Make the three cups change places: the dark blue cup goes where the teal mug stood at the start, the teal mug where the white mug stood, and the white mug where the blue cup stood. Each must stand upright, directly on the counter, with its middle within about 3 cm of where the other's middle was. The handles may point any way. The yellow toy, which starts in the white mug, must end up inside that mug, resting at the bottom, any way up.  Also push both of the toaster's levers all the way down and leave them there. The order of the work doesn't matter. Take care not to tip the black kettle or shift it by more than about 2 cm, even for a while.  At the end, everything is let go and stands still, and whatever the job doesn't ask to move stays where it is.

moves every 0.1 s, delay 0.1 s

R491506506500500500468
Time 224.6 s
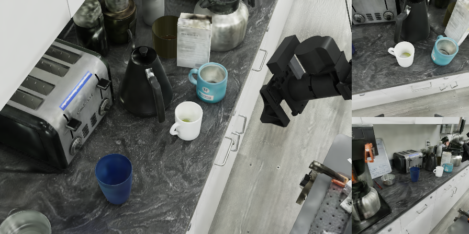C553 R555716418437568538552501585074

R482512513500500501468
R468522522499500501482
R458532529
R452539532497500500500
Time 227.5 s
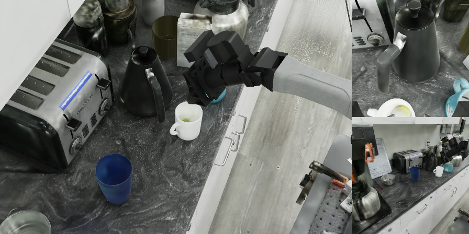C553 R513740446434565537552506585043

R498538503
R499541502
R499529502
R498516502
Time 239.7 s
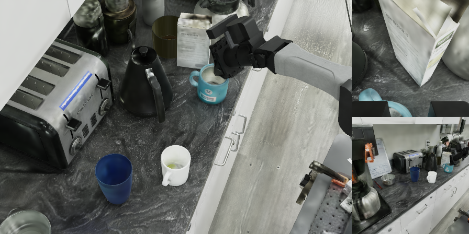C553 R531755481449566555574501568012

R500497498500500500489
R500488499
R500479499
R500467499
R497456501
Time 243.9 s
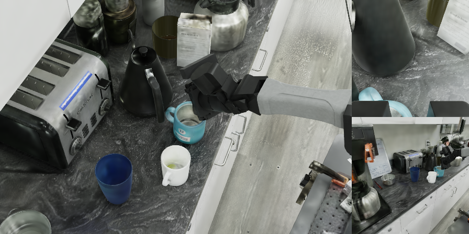C553 R516755446458567561582499557011

R506496499
R506496499
R505496499
R503497499
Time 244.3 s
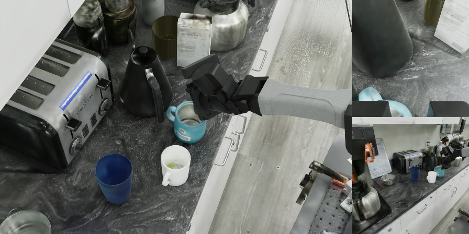C553 R516755446459566563583499556011

R502497498
R501497498
R501497498
R500497498
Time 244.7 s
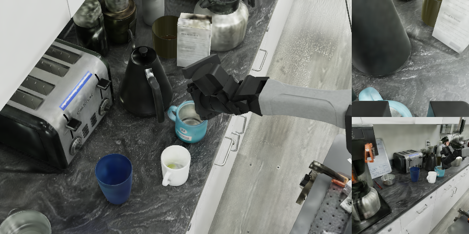C553 R517755446460566563584498555011

R499498499
hold
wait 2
R499499500500499501516
R498499500500499501516
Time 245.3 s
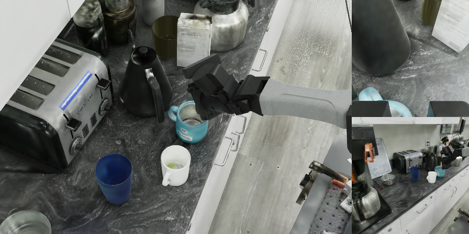C553 R518754446460566563584498555011

R498499500500499501515
R499502500
R499507500
R500508500
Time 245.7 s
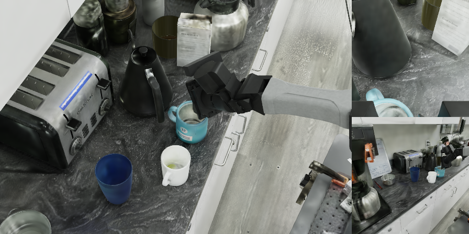C553 R517752446458565564583499555026

R500508500
R501496500499500498516
R501484500499500498516
R501466500499500498507
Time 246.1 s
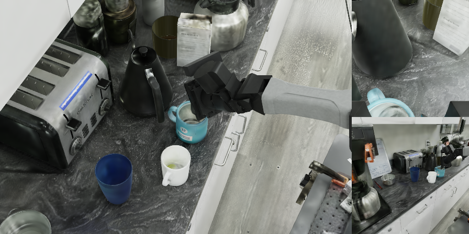C553 R517751446458565563583500555039

R501454500
R492465482498494498500
R483486464497487496500
R481510454496481494500
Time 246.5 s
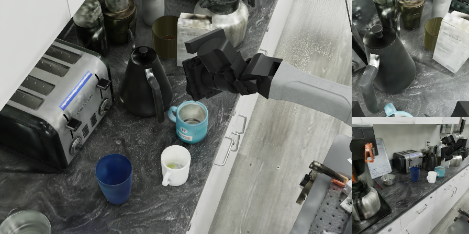C553 R513732446452559565582505557042

R479515451496477494500
R477509455497476497500
R475502456499476500500
R471496455500475502500
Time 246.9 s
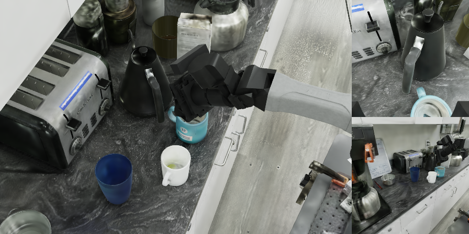C553 R505733430440562550567506574042

R468493452501474504500
R465491449501473505500
R463489450501473505500
R463489453501474506500
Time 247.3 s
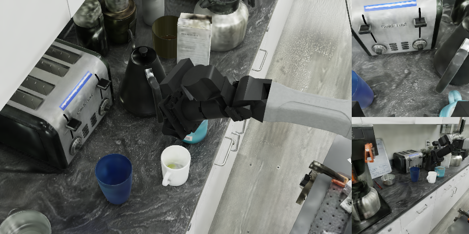C553 R497731415427560533547508588042

R462492455501475505500
R469503463500479502500
R474509470500483500500
R485514483500489498500
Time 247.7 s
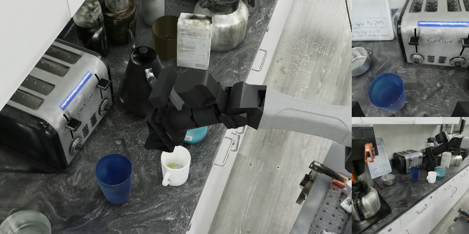C553 R486725400416553514523511597042

R492513493501494498500
R496512500501497497500
R496512502
R496511503
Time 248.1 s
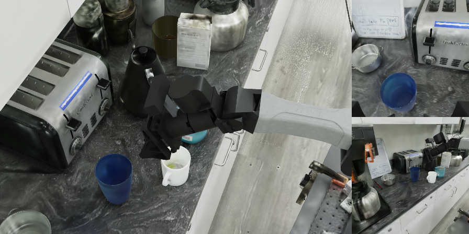C553 R484725396415553508516512598042

R497512503
R498512502
R500510502
R501506502
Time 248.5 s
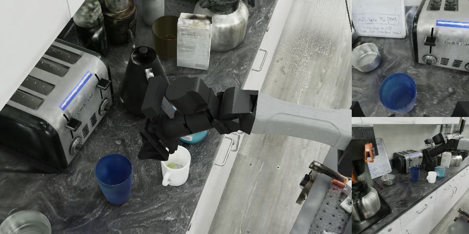C553 R483727396416554508516511598042

R502502501
R501499501
R501498501
R501498501
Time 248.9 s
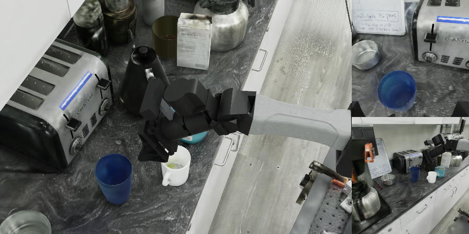C553 R483728396417555507516510598042

hold
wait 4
R486502503500500501500
R471505505
R473506505
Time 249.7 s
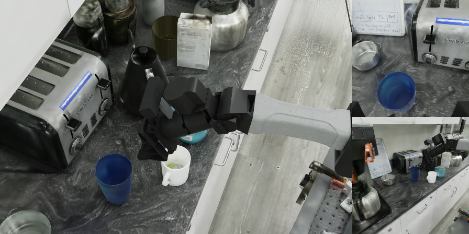C553 R481727397416554508516510598042

R475521504499501499500
R479533503499501497500
R475536504
R475541503
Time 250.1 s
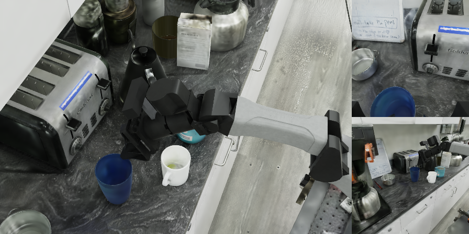C553 R472732399415553508516510598042

R478538503
R478530503
R483516501500500503500
R487508500500500503500
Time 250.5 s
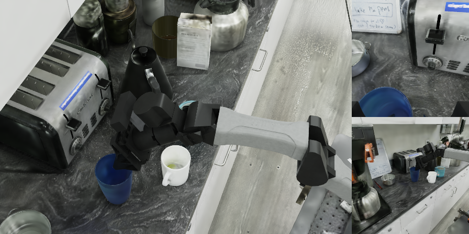C553 R468744400417556507516510598042

R491502500500500503500
R493499500500500503500
R494499499
R494500499
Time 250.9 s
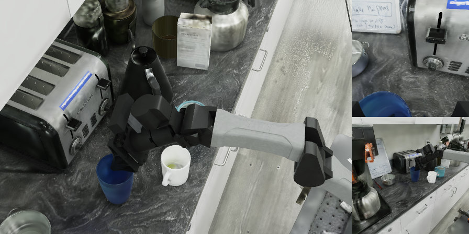C553 R466745400417555508516510598042

R495500499500500502460
R496502499500500501460
R498503499500500500473
R499504499500501500490
